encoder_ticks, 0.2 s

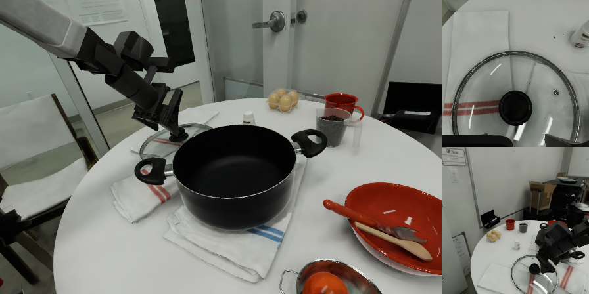R joints 16 147 102 -7 0 0, 549 157 86, 59 17 -79, 28 -96 0, 74. Camera 332 -357 356, 52 66 -54, 73 -67 -11
2230,3724,3210,1964,2048,2047,74

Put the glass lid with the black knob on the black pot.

2230,3763,3254,1980,2048,2048,74
